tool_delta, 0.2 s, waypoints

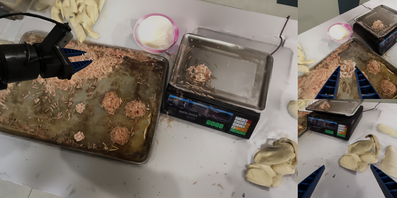R 393 678 -67, -13 58 80, 99 5 13, 101. L -188 578 335, 65 60 46, 58 0 -81, 30. Camera 820, 0 94 34, 100 0 0

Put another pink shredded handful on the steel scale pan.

L500499505500500500498
